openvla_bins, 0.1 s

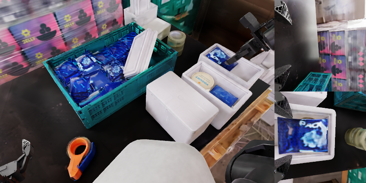R 477 -166 902, -21 23 95, 77 -56 31, 87. L -478 198 658, -48 -51 72, 87 -37 32, 92. Camera 804, 0 -61 -79

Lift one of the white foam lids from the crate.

124 119 116 127 127 131 237 138 119 125 127 126 136 235
